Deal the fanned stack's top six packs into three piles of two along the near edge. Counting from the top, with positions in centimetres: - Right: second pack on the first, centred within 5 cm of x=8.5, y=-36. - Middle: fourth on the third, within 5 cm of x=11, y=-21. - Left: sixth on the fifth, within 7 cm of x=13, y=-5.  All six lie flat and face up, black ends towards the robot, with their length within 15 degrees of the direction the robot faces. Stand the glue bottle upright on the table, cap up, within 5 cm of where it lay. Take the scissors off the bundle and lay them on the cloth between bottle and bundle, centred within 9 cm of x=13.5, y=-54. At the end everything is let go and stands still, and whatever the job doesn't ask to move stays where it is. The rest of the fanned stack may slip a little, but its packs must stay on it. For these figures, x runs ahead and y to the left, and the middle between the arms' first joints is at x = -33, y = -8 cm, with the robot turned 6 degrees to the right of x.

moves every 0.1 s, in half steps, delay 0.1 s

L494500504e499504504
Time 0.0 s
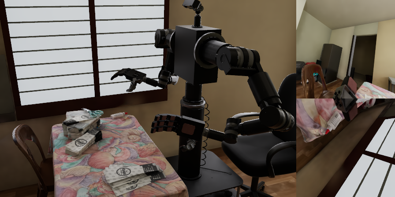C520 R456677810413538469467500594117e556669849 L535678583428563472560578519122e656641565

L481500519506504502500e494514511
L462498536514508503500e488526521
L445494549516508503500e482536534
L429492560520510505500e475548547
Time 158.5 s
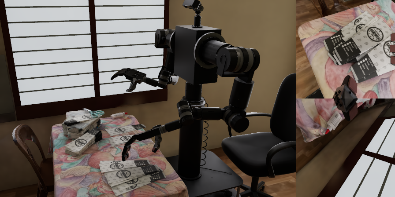C520 R456677810413538469467500594117e556669849 L498717620481579559570469565117e619667643

L502510518482516498500
L502518511486514497500
L502524505494506498500
L500526500e500498506
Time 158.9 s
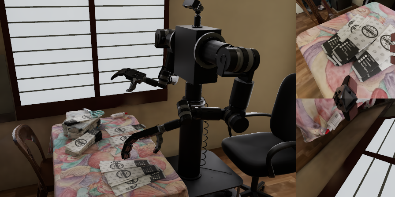C520 R456677810413538469467500594117e556669849 L499721623489586550576475560117e620667642

L500528500e500498506
L501524503
L500512513
L496504524
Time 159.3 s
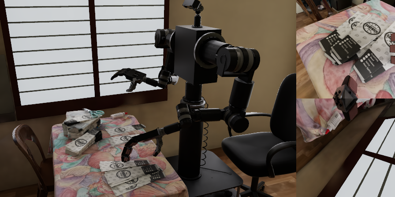C520 R456677810413538469467500594117e556669849 L499725624489586550576475560117e620667643

L495502526
L499502527503502499500
L503502528507502498500
L502502518e495494520
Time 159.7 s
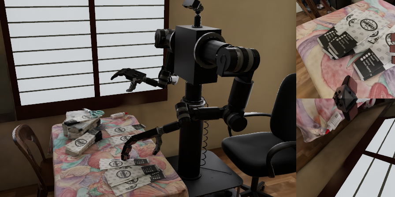C520 R456677810413538469467500594117e556669849 L498726630490585552577473558117e619666646

L507502515508502496500e495496515
L515502524515502494500
L516502522515502494500
L511502517510502495500
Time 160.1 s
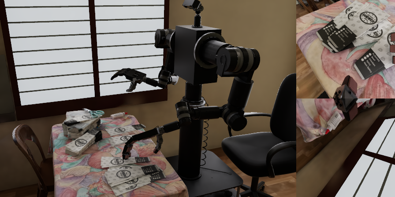C520 R456677810413538469467500594117e556669849 L500726634493580559577466555117e619666648

L509502516
L512502521503504499500
L515502524
L516502522500504500500
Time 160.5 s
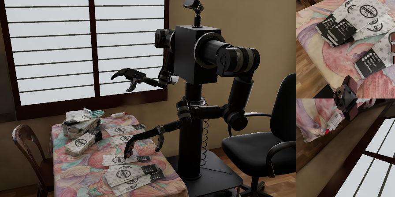C520 R456677810413538469467500594117e556669849 L503726638495579561577464552117e621666649

L516502527
L515502524500504500500
L511502518e514500496
L511502517
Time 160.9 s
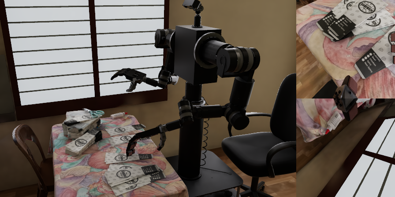C520 R456677810413538469467500594117e556669849 L505727643497579562579464550117e624665650

L514502522500504500500
L514502526
L515502524500504500500
L515502524501506498500
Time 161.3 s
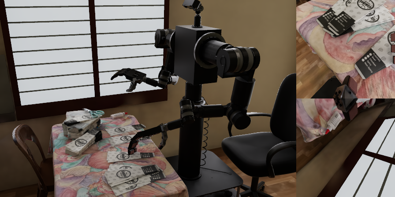C520 R456677810413538469467500594117e556669849 L508727648498579562580464548117e627664651

L515502524
L511500518
L511502518500504500500
L514502522e516500497
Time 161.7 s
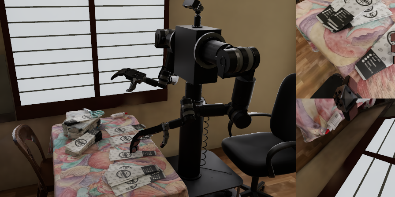C520 R456677810413538469467500594117e556669849 L510727652500579562581464546117e629664652

L515502524500504500500
L515502524
L514502522500504500500
L514502522
